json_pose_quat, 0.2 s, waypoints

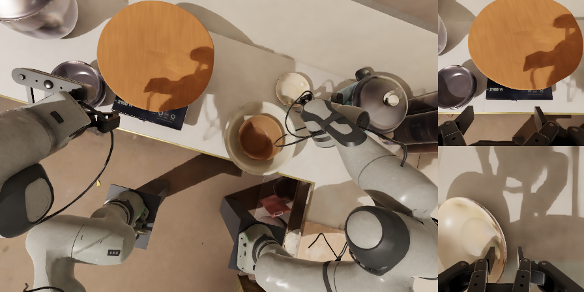R 658 -328 41, 32 21 -92, -79 -48 -39, 38. L 346 358 384, 46 0 -89, 0 -100 0, 88. Camera 290 83 932, 9 -10 -99, 27 -96 12
{"right": {"position": [0.658, -0.328, 0.041], "rotation": [0.174, -0.856, 0.478, -0.091], "gripper": 0.038}, "left": {"position": [0.346, 0.358, 0.384], "rotation": [0.000, 0.972, -0.002, 0.237], "gripper": 0.088}}

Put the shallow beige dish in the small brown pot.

{"right": {"position": [0.658, -0.328, 0.042], "rotation": [0.176, -0.856, 0.477, -0.095], "gripper": 0.000}}
